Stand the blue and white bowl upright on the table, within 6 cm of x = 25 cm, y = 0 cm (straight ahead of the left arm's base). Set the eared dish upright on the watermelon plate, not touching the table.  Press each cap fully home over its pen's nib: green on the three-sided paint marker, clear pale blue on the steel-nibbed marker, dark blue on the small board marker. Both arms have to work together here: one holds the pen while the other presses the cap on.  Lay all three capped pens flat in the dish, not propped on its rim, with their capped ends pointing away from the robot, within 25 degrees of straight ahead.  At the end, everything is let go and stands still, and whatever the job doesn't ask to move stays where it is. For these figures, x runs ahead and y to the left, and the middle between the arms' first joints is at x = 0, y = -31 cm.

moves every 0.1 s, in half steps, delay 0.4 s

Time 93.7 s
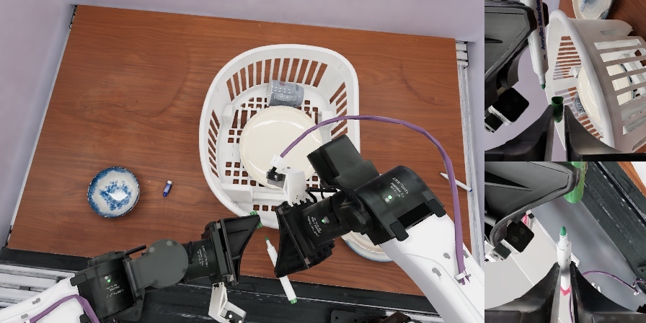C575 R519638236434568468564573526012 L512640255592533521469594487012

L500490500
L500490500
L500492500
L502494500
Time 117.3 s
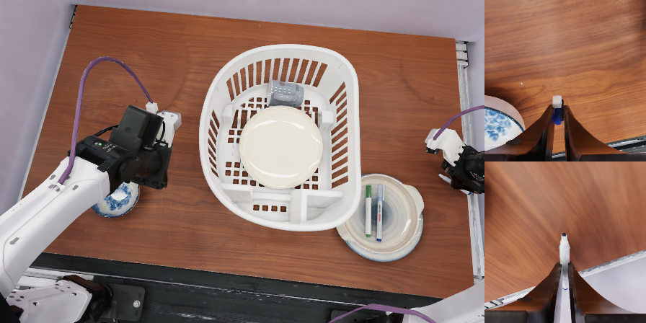C575 R626682283484598511560501580008 L459675282520595525596487474011

R386408452496524523493 L575396472508482463490
R381410445495528525493 L585404467504480461490
R362406435491530529493 L608400458503476455490
R385418444493522525493 L586412473506480461491
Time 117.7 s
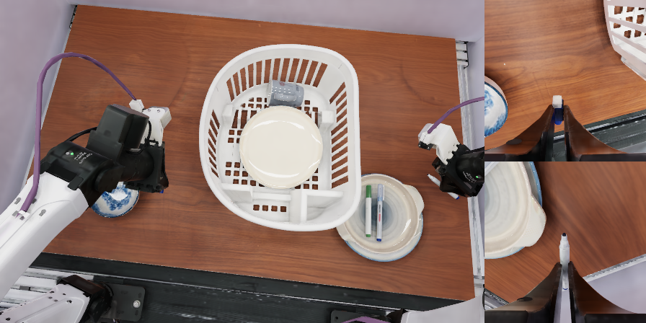C575 R613674279477597511566507575008 L465662279530591530595474482011

R385414442493524527493 L590406478508476459491
R395428441489524525493 L585420491508476461490
R391430440489524525493 L596420494508476459490
R387428440491520525493 L600418495509476457490
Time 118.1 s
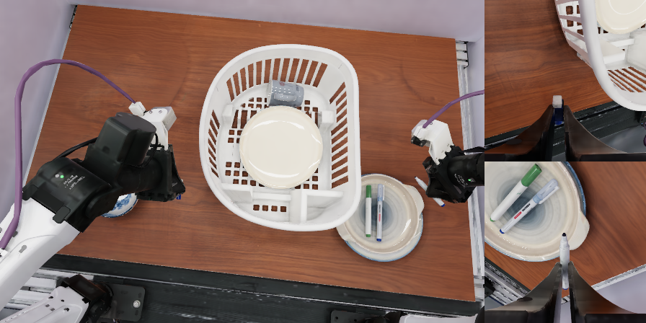C575 R599664274470595512573514567008 L477652272541585533591461487011

R412440447492516521493 L575426508510478465490
R414446449490516521493 L578426510510476465490
R412450447488516521493 L581428509510476463490
R399446443486516524493 L595430506510476459490
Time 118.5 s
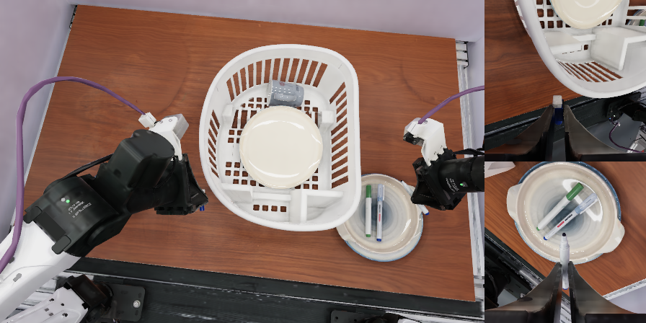C575 R587657269463592512577523560008 L489647267549580534586449495011

R416450447490514521493 L581440509508480465490
R416448445490514521493 L584450511506478465490
R413454443488514521493 L588458513504476465490
R401454440484512522493 L599460505502476464490
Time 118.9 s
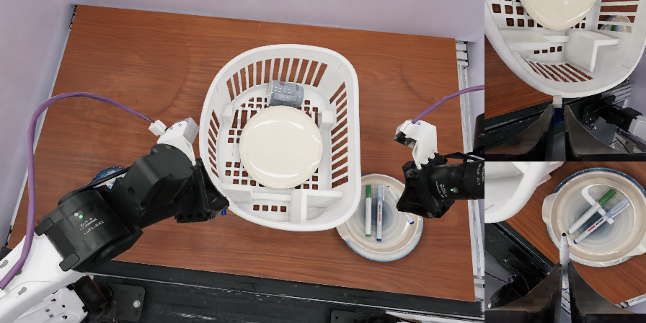C575 R575651264457589510579532553008 L501642264557573538579438501011

R416460447488510519493 L581462507502480468490
R416462445486510520493 L574468512503478470490
R415468443484510520493 L570470514503478470490
R407470440482508520493 L576476510503478472490
